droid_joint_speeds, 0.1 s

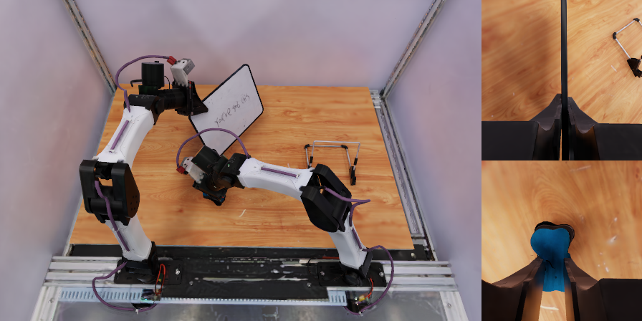R joints 60 122 96 -35 -3 -11, 241 123 54, 18 45 -88, 94 -33 2, 19. L joints -6 102 91 -25 40 -3, 457 150 234, 55 -70 -46, -56 -71 43, 5. Camera -169 29 956, 51 0 -86, 1 -100 0

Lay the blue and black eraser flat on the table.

[-0.24, -0.49, -0.68, 0.87, -0.13, 0.02, 1.00, 0.00, 0.00, 0.00, 0.00, 0.00, 0.00, 1.00]
